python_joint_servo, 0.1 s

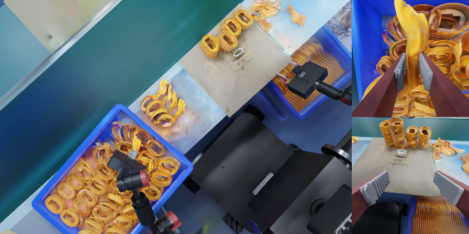R joints 66 -70 -70 -135 28 64 1, 308 -403 137, 77 0 -64, 1 -100 0, 70. L joints -135 -81 116 -87 -31 110 47, 543 333 180, 19 -14 -97, -96 -22 -15, 18. Camera 486 121 1530, 2 -3 -100, -73 -68 0
right.servo_j([1.144, -1.216, -1.222, -2.363, 0.487, 1.122, 0.019])
right.gripper.move(0.070)
left.servo_j([-2.353, -1.409, 2.032, -1.524, -0.547, 1.915, 0.816])
left.gripper.move(0.018)

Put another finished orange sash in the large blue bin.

right.servo_j([1.155, -1.212, -1.217, -2.366, 0.493, 1.139, 0.021])
left.servo_j([-2.319, -1.360, 2.007, -1.474, -0.552, 1.832, 0.888])
left.gripper.move(0.000)
